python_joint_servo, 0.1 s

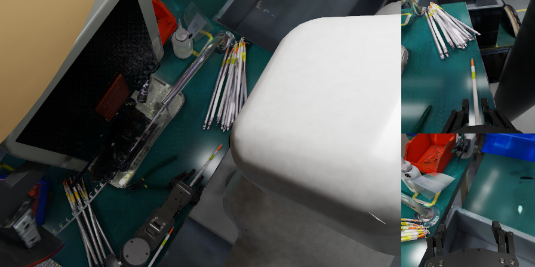R joints -53 23 57 -118 23 22 59, 267 -433 159, 77 31 -56, 39 -92 3, 72. L joints 33 46 8 -116 -5 -5 -65, 155 90 25, -7 -87 -49, -100 8 1, 21. Camera 126 115 871, 10 -15 -98, -84 -54 0
right.servo_j([-0.928, 0.401, 1.000, -2.058, 0.407, 0.390, 1.022])
right.gripper.move(0.072)
left.servo_j([0.582, 0.795, 0.135, -2.026, -0.086, -0.093, -1.136])
left.gripper.move(0.021)

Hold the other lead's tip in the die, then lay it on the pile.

left.servo_j([0.575, 0.801, 0.150, -2.013, -0.085, -0.105, -1.129])
left.gripper.move(0.022)
